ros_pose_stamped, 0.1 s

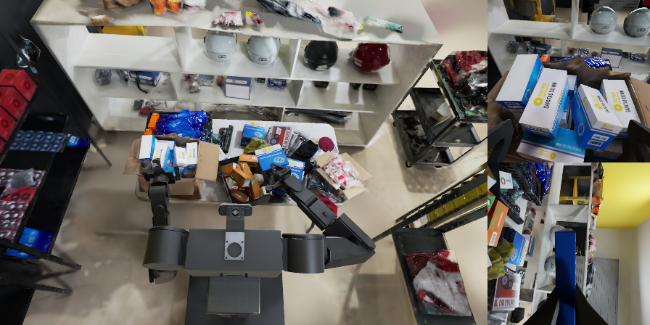R 449 -158 340, 81 57 -14, 10 9 99, 9. L 407 323 396, 93 13 -34, 13 -99 0, 99. Camera -174 -9 1439, 50 -1 -87, 2 -100 2
right_pose: {position: {x: 0.4485, y: -0.1584, z: 0.3398}, orientation: {x: 0.342, y: 0.672, z: 0.580, w: 0.308}}
right_gripper: {position: 0.0090}
left_pose: {position: {x: 0.4068, y: 0.3234, z: 0.3959}, orientation: {x: -0.816, y: -0.056, z: -0.574, w: 0.037}}
left_gripper: {position: 0.0994}

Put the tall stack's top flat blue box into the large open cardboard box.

right_pose: {position: {x: 0.4507, y: -0.1156, z: 0.3527}, orientation: {x: 0.328, y: 0.674, z: 0.593, w: 0.296}}
right_gripper: {position: 0.0000}
left_pose: {position: {x: 0.3965, y: 0.3641, z: 0.4012}, orientation: {x: -0.812, y: -0.074, z: -0.576, w: 0.055}}
